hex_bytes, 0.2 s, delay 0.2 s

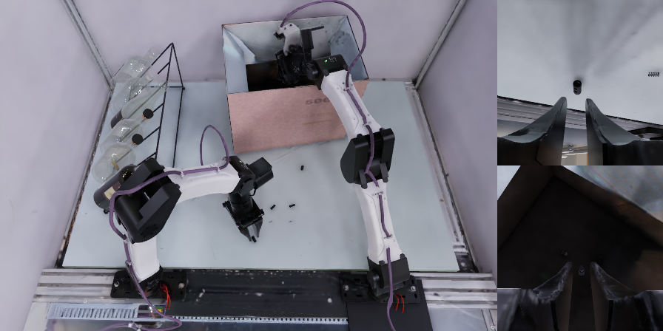R 82 763 782, -53 54 65, 78 0 63, 19. L -16 924 324, 9 98 -18, 89 0 46, 19. Camera 954, -2 86 51, 100 3 0

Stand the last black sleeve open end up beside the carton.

800800800800800800C56811806844800800800C3E
